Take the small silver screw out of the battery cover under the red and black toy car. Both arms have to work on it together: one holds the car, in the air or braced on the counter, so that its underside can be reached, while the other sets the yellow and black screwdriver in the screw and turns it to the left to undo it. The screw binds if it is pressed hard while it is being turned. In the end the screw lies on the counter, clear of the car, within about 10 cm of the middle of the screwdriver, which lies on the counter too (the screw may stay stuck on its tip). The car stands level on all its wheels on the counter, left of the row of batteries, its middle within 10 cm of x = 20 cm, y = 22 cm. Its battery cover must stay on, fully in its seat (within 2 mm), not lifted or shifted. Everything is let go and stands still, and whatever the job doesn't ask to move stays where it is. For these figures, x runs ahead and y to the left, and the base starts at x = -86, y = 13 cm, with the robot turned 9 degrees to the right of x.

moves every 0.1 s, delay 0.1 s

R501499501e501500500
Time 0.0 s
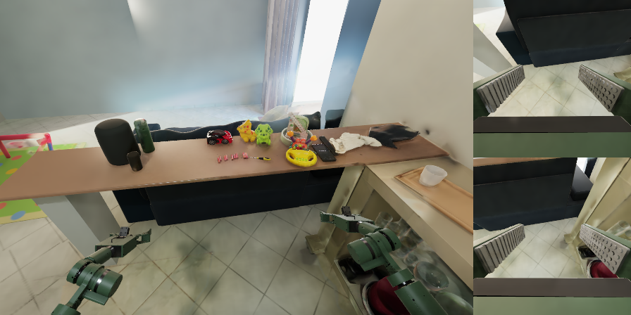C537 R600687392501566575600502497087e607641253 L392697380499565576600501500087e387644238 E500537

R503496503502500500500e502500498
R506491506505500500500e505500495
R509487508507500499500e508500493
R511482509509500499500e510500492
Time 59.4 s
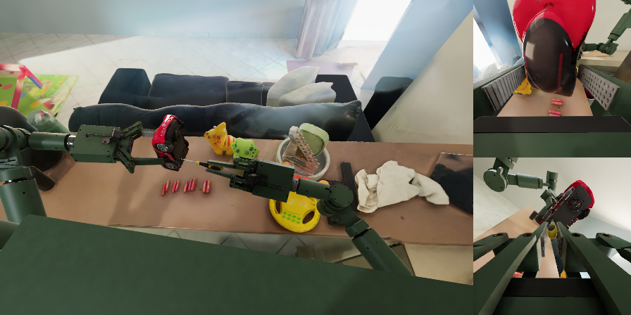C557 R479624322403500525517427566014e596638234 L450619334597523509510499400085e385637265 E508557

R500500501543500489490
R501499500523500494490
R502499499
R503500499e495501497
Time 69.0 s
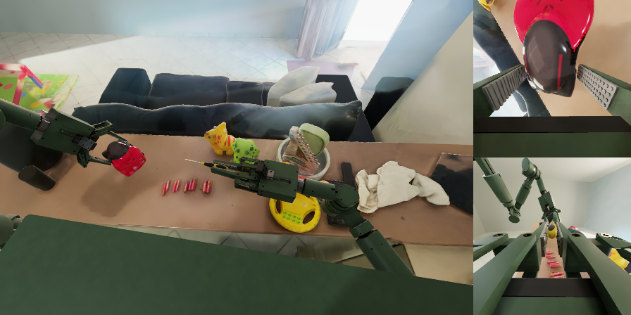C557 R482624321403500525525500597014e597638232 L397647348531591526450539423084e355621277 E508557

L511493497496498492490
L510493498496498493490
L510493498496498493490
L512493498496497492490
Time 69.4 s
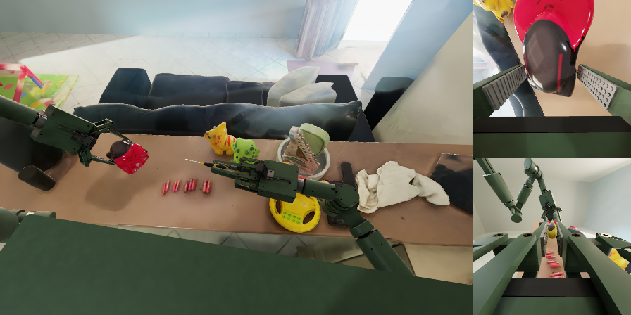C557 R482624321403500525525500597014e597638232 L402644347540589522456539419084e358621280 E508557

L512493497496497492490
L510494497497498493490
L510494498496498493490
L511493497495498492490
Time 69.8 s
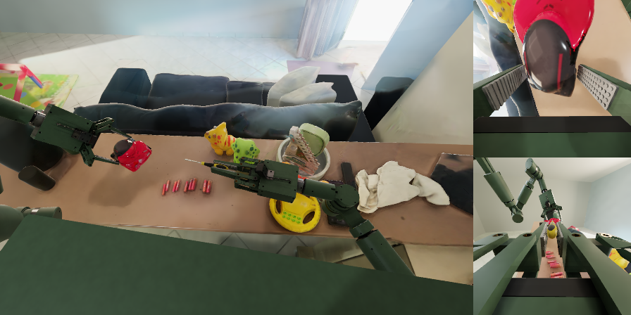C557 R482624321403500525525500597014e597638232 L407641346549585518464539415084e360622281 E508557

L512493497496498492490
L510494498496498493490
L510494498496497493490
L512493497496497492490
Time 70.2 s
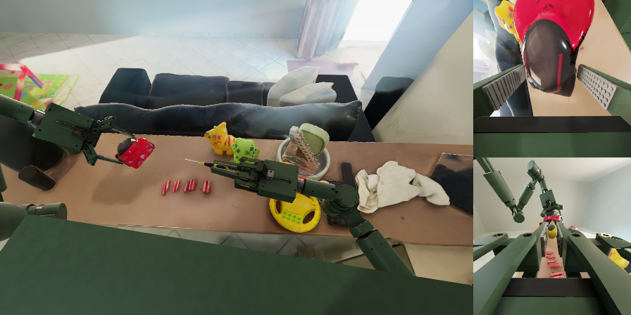C557 R482624321403500525525500597014e597638232 L412638344558580514471537412084e363623282 E508557

L512493496495498492490
L510494498496498493490
L510494498497498493490
L511493497496498492490
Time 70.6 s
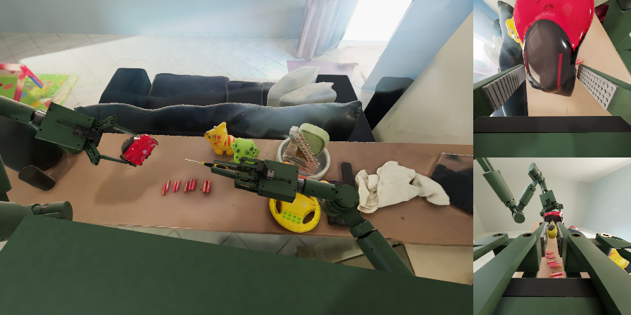C557 R482624321403500525525500597014e597638232 L416635343567573512478534409084e366624282 E508557

L512493497495498492490
L511494497496498493490
L511494497496498494490
L512494496496497493490
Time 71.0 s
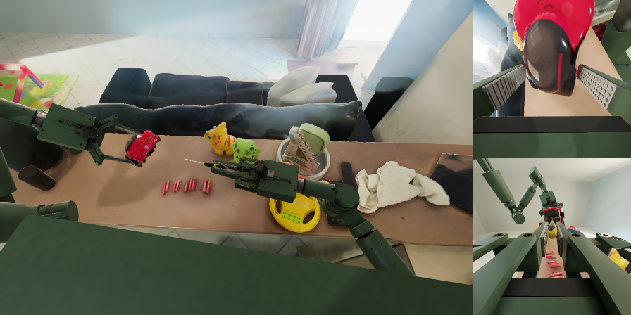C557 R482624321403500525525500597014e597638232 L421633342574566509485530406084e369626282 E508557

L512494497496497492490
L512495497496498493490
L507497498498499496490
L507497498497499496490
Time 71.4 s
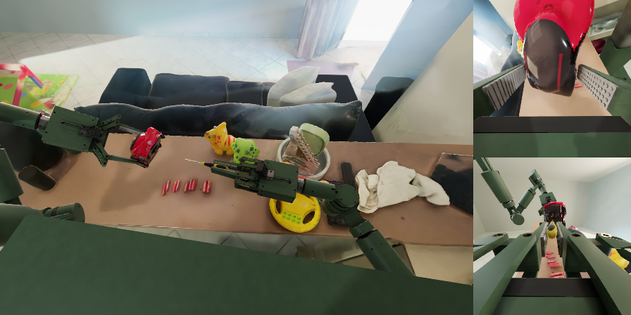C557 R482624321403500525525500597014e597638232 L426630340580559509491526404084e372628280 E508557

L511495497496498494490
L513495496496498493490
L513495496496498493490
L509496498497499495490
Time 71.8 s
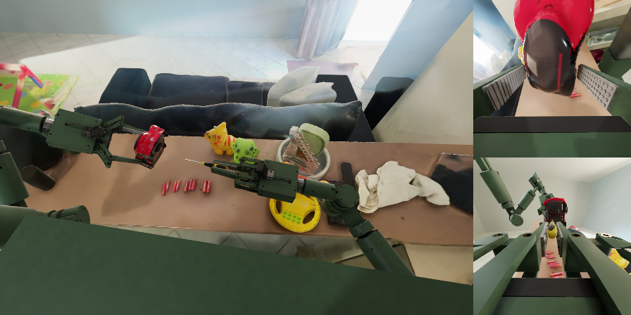C557 R482624321403500525525500597014e597638232 L431628339585552508496522402084e375630279 E508557

L508497498497499495490
L511495497496498493490
L513495496496498493490
L512495496496498493490
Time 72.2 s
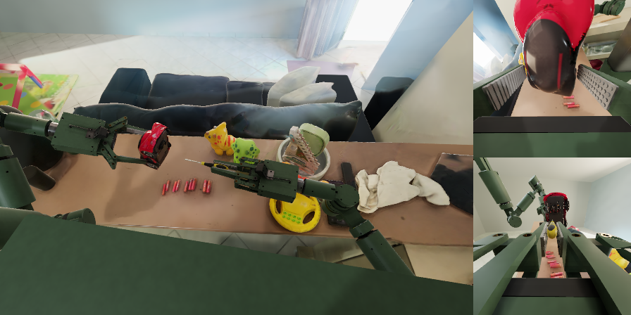C557 R482624321403500525525500597014e597638232 L435626338590544507500517401084e379632277 E508557

L508496497498498495490
L508497498498499496490
L510496497497499495490
L510496497497498495490
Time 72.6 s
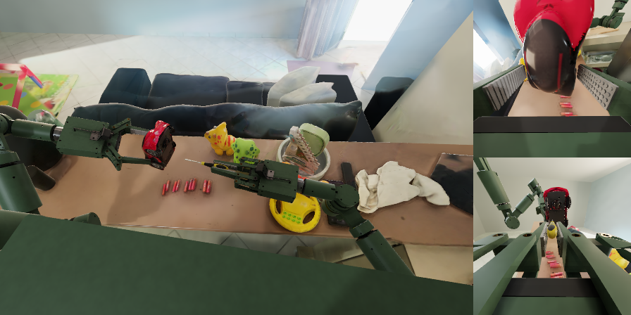C557 R482624321403500525525500597014e597638232 L440624337593537508503513401084e383634274 E508557

L508497498497498495490
L507497498497499495490
L507497498497499496490
L505498498498499497490
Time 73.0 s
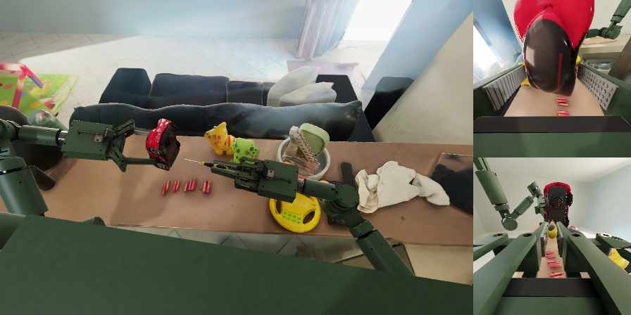C557 R482624321403500525525500597014e597638232 L443623336595530509506508401084e387635272 E508557

L504498498499500498490
L505497499499499498490
L505498499498499497490
L504499498498500497490
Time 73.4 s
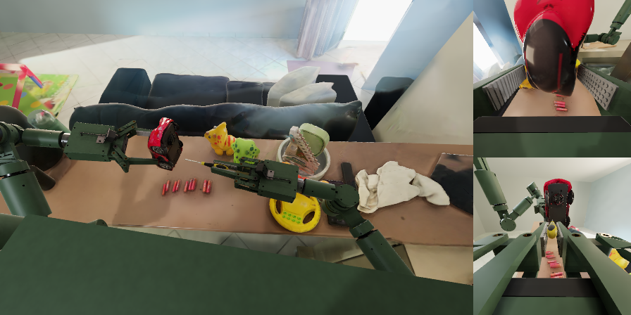C557 R482624321403500525525500597014e597638232 L445622335596527509508506400084e389636270 E508557

L504498499499499498490
L504498499499499498490
L503499499
L502499499499500498490
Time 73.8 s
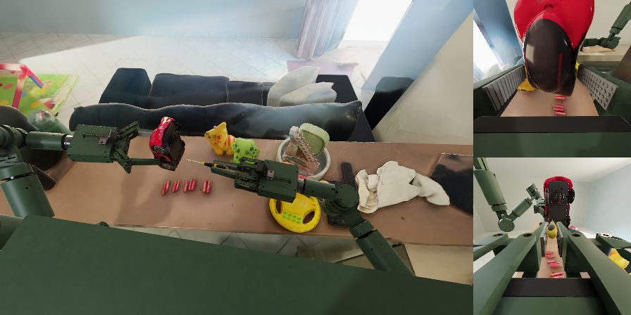C557 R482624321403500525525500597014e597638232 L447621335597524510509504400084e391637269 E508557

L502499499
L503499500499499499490
L503499500
L502499499499500499490
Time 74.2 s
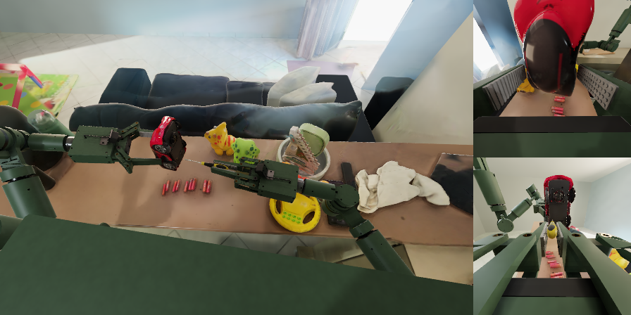C557 R482624321403500525525500597014e597638232 L448621335597522510510502401084e392637268 E508557

L502499499
L502499499499500498490
L502499499
L502499500499499499490
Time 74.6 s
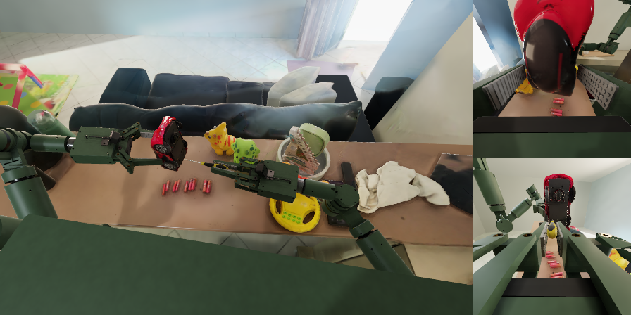C557 R482624321403500525525500597014e597638232 L449621334597520510510501400084e393637267 E508557

L502499500
L502499499499500499490
L502499499499500498490
hold
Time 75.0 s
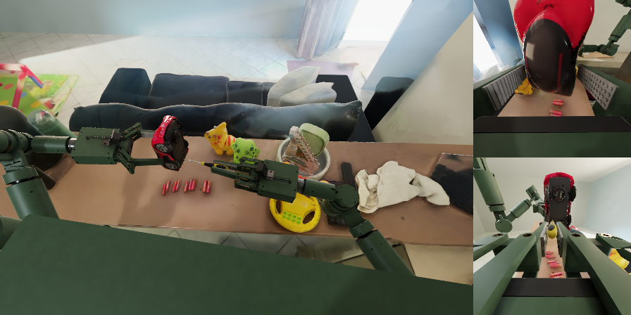C557 R482624321403500525525500597014e597638232 L450620334598519510510500401084e394637267 E508557

hold
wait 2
R498500500493500502490
R497501501486500503490
R498501501490500502490
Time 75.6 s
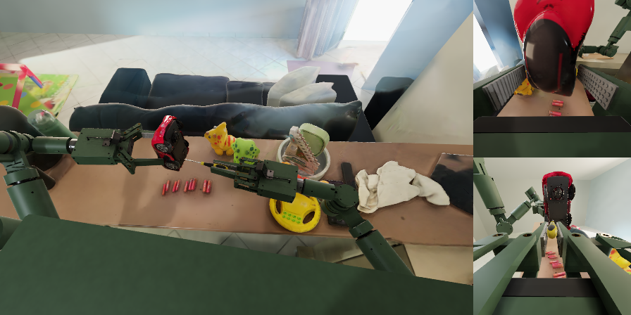C557 R482624321403500525525509597014e596638232 L450620334598518510510499401084e394637266 E508557

R499500501474500507490
R499500500453500512490
R499500500450500513490
R500500501450501513490
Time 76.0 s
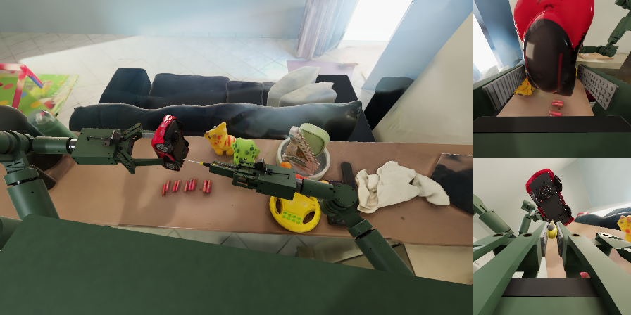C557 R481624321403500525520559578014e597638233 L450620334598518510510499401084e394637266 E508557

R500500501451500512490
R499500500451500513490
R499500500450500513490
R499501500450500513490
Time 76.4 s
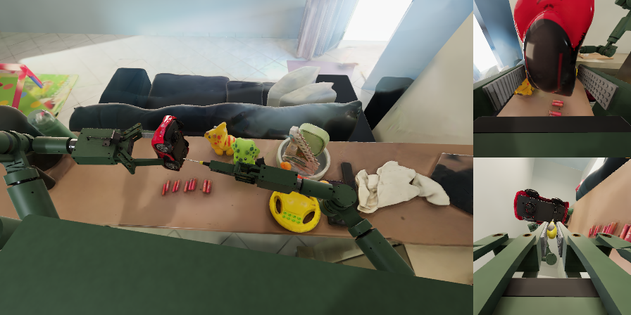C557 R481624321403500525503599511014e598638234 L450620334598518510510499401084e394637266 E508557

R499501501450500513490
R499500500450500513490
R499500501450500512490
R499500500450500513490
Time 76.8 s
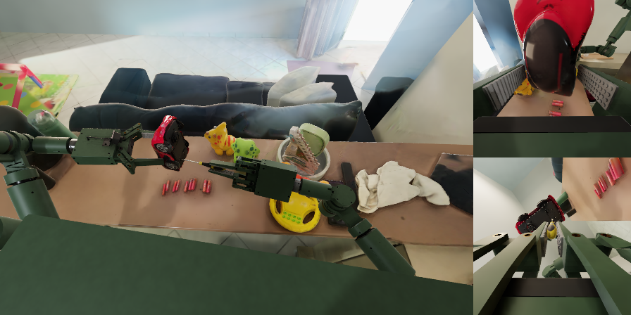C557 R480624322403500525483575436014e600638235 L450620334598518510510499401084e394637266 E508557

R499500500450500513490
R499501500450500513490
R499500501450500513490
R499500500451500513490
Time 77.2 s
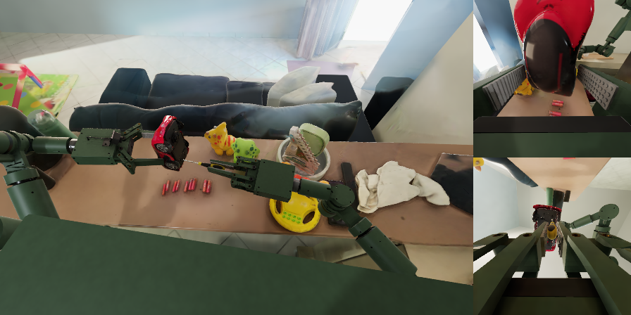C557 R480624322403500525475502403014e602637236 L450620334598518510510499401084e394637266 E508557

R500501501450500512490
R499501500450500513490
R499500500451500513490e504499503
R499500500450500513490
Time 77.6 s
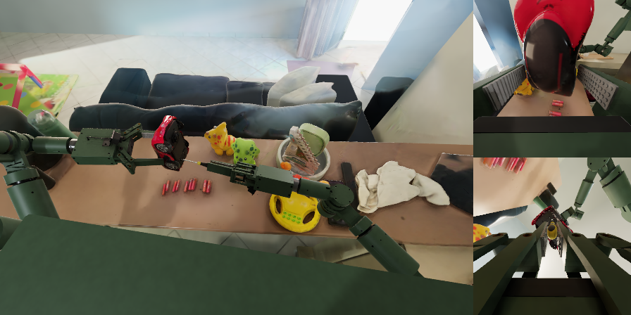C557 R479625322403500525483428433014e605637238 L450620334598518510510499401084e394637266 E508557

R500500501473500507490
R500500500497500501490
hold
hold
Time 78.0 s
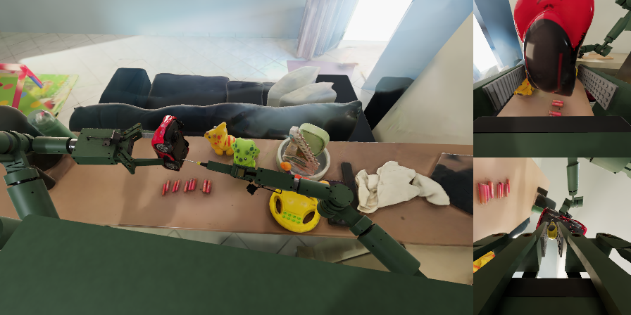C557 R479625322403500525490408461014e606636239 L450620334598518510510499401084e394637266 E508557

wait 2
R500501501
hold
R499501501
Re507497507
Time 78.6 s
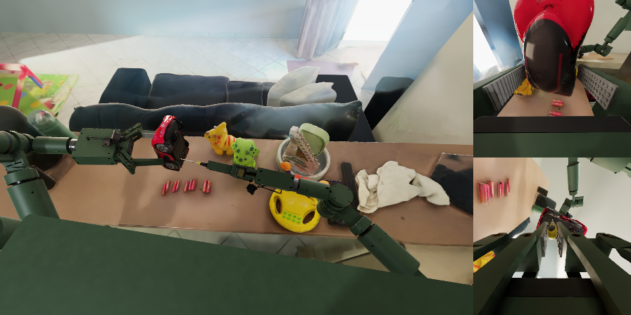C557 R479625323403500525490409461014e606636239 L450620334598518510510499401084e394637266 E508557

R499500500e509496508
R499501500
hold
hold
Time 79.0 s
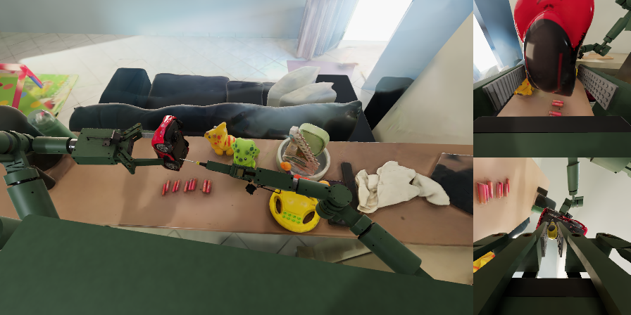C557 R479625323403500525490408461014e608635241 L450620334598518510510499401084e394637266 E508557

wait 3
R499500500
hold
Re505498505
Re505498505
hold
hold
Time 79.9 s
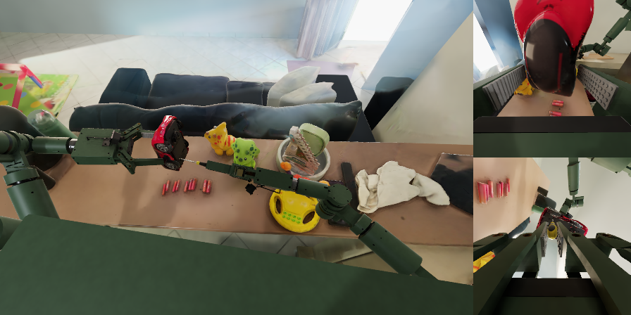C557 R479625323403500525490409461014e609635242 L450620334598518510511499401084e394637266 E508557

hold
hold
hold
hold
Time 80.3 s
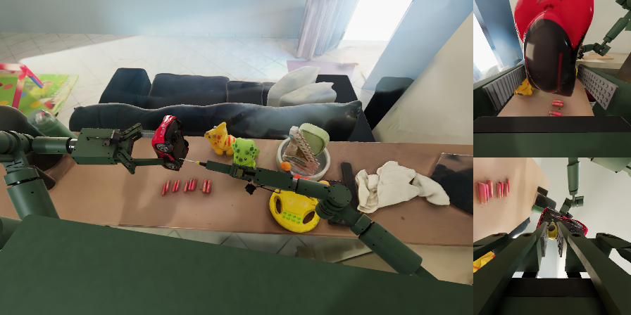C557 R478625323403500525490408461014e609635242 L450620334598518510511499401084e394637266 E508557

hold
R500500500508500497490
R500500501516500495490
R500499501532499492490
R500499500546499488490
